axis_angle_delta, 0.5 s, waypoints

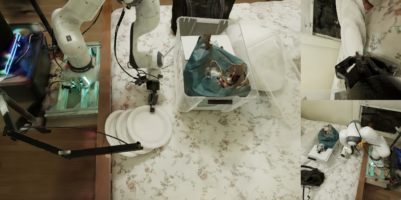R 365 -244 39, -13 -93 -33, -26 35 -90, 12. Camera 310 -715 1068, 4 46 -89, 100 -8 1

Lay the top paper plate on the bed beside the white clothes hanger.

position: 1.3 8.6 8.3; rotation: 0.45 -0.47 0.76 5.3; gripper: 0.0
